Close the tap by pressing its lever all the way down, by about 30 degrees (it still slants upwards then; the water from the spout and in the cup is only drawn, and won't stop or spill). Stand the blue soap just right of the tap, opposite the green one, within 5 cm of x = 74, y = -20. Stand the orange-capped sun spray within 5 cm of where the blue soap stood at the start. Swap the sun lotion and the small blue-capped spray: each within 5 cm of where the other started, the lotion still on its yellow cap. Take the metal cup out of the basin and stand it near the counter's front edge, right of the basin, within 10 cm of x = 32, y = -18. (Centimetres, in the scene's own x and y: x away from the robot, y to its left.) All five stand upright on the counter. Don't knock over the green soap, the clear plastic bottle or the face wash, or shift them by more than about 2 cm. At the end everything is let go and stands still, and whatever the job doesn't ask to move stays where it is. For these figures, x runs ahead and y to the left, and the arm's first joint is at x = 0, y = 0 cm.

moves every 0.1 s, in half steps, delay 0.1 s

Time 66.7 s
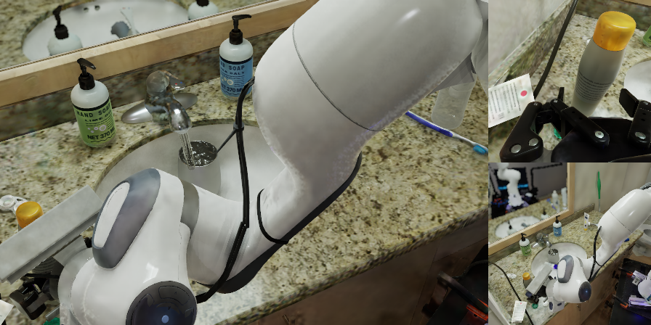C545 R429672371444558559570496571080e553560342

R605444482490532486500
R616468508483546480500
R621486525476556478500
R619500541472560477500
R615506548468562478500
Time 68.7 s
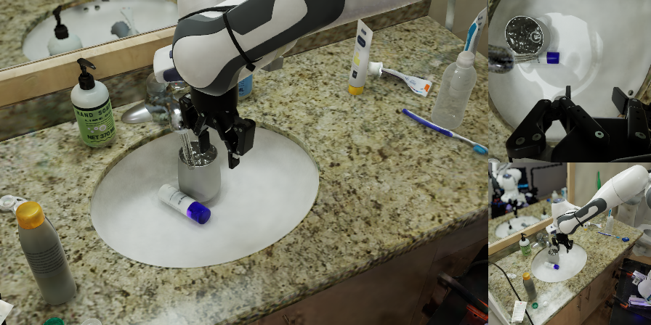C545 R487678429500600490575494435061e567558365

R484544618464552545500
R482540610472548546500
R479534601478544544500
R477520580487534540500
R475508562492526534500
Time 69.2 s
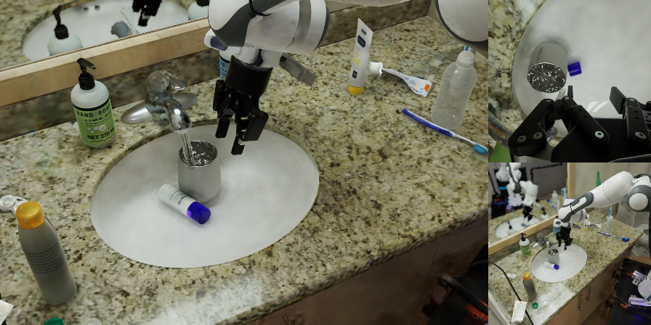C545 R489689449472592475549491413058e565566380

R475492541498514526500
R474480525502506518500
R476472516504502513500
R477468513506500513500
R481470512505498511500
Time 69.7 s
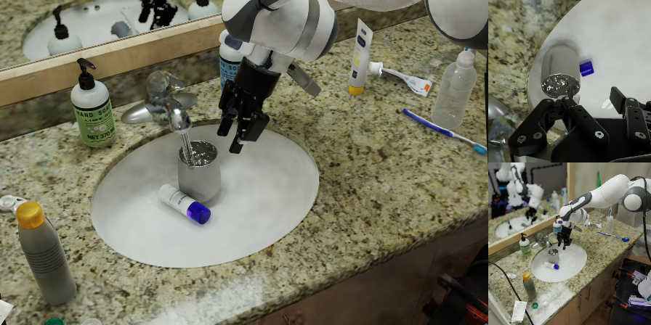C545 R488693454462589474541491409058e566570386

R485470513505498511500
R490474509505498509500
R497480505502498508500
R503486501
R503492497
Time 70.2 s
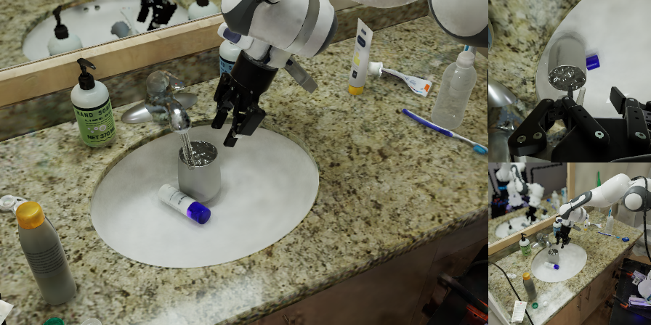C545 R485690456458587476542495409058e567570386

R504496492
R503500491
R503502491
R504502492
R505502494
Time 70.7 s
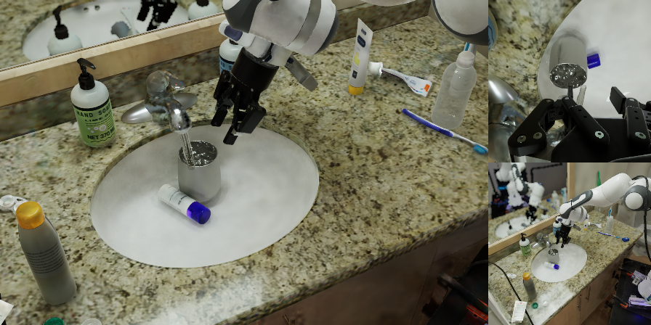C545 R485689456457587476543496410058e567570386

R503500495
R503498497
hold
hold
hold
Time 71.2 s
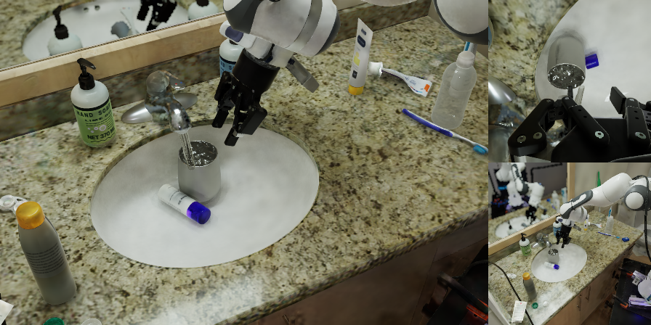C545 R486689455457587475543495410058e567569386

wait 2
R491518497
R479534492
R462564485
R446590481
R445606484
R446610487
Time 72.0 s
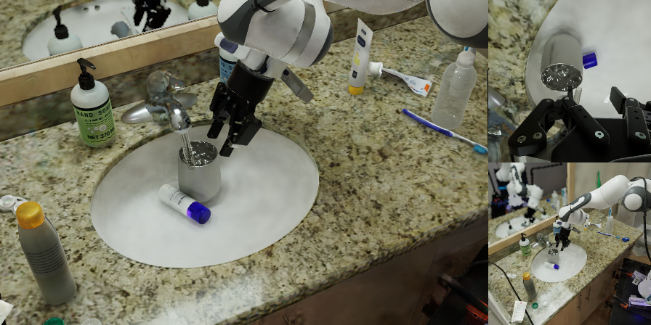C545 R483695451458587474543494410058e566571386

R456592499
R463572509
R469550516
R472536519
R475526520504502501487
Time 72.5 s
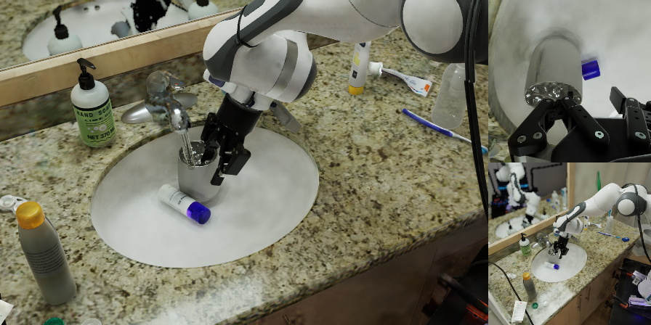C545 R479708447459587473543493410058e561578390

R477520520504502501487
R477518520504502501460
R478516517504502501460
R478516517504502501460
R480518517504502501464
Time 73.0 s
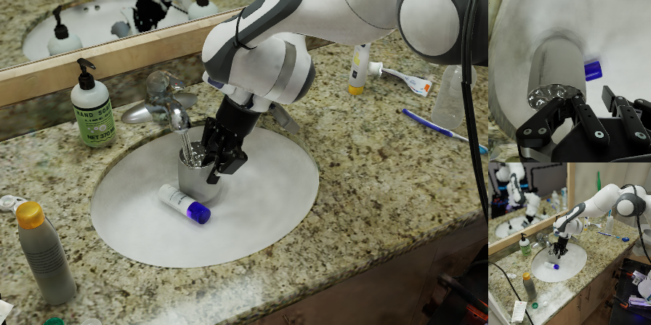C545 R478709448458587474543494410031e560579390

R483516512503502501474
R488514508500502500483
R501502502500502500492
R511488496499502498493
R528476489499502498493
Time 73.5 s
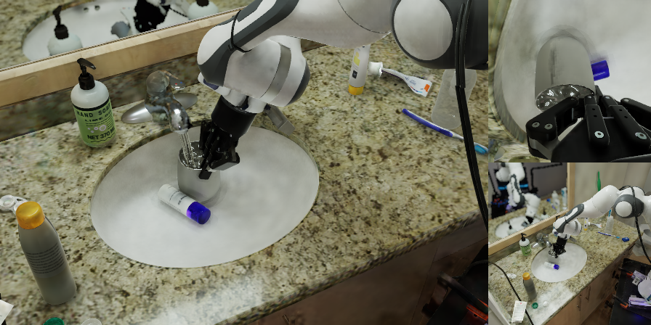C545 R476710449458587476543495410007e560580391

R543462483
R566446475
R585428470
R587418471
R586414473
R567430473
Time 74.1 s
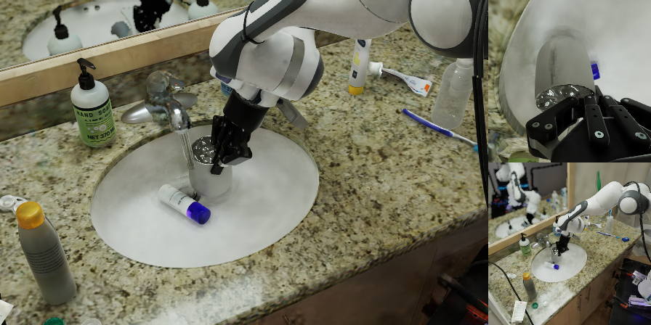C545 R483705449458588477541496409007e563575388

R551448469
R537464470
R529474472496496501493
R526478475
R525476478
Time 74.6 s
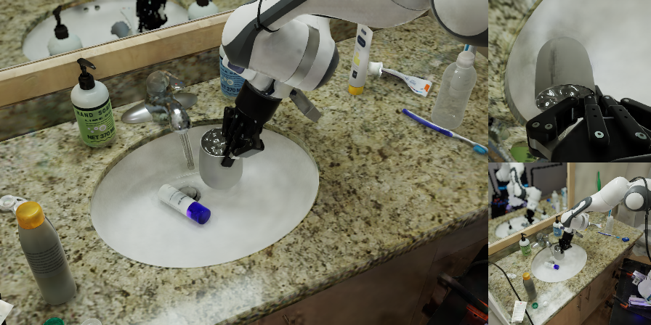C545 R487700448458588477541496409007e567569385

R520476483
R515478487
R508486493
R503496495
R497502499
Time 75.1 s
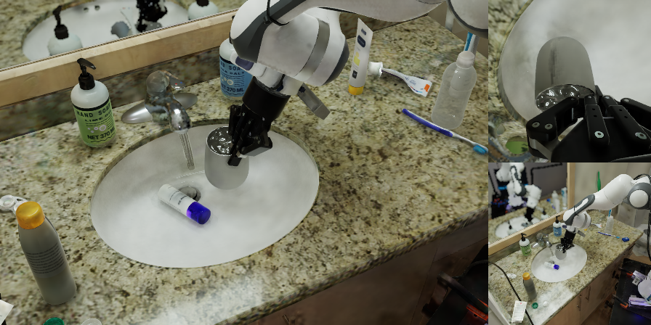C545 R491697445458587476542495409007e569567383

R494506502
R495506504
R493506504
R495506504
R495506506
R495506506
R495506506
R496504508
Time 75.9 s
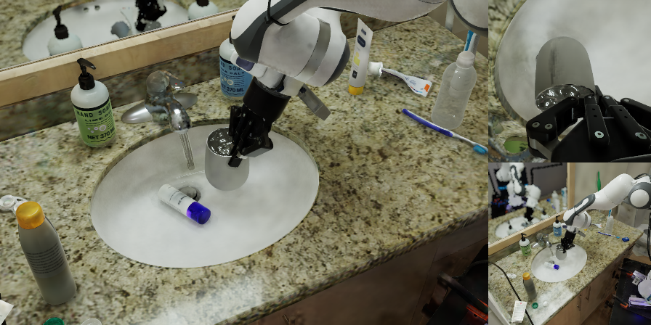C545 R491697444458587475542495410007e569566383

R496504508
R496502508
R496500508
R497500505
hold
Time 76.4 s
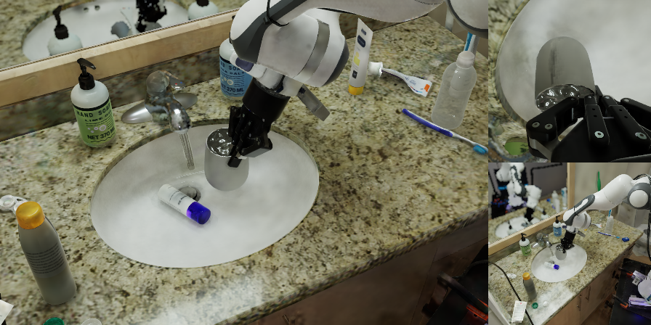C545 R490697445458587475542495409007e569567383

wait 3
R515484487
R528468477
R549436462
R569406445
R593372427
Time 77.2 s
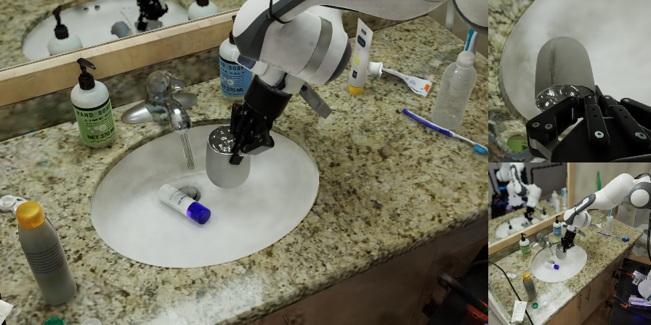C545 R492695445457587476542496409007e571565381

R611352411
R633350402
R648358396
R664378393498498494493
R672398392498500494493
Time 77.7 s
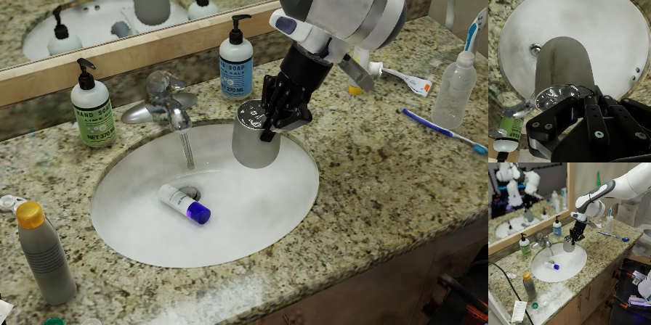C545 R507671436455586476542497409007e585551363

R679424394498502494493
R682442398498504494493
R685466401
R684484405499504498493
R677504416499504498493
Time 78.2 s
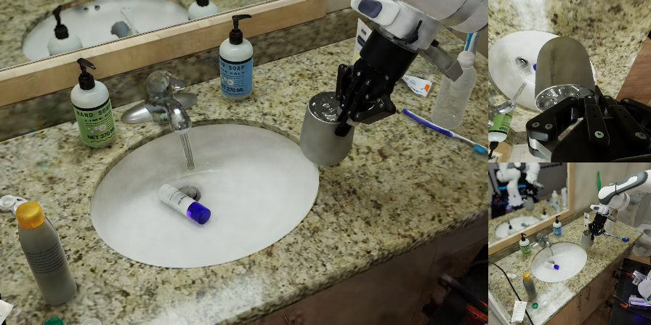C545 R538659424457587477540495408007e601545340

R669516423500506500493
R641530435
R617538445500502500493
R578544455
R550550466
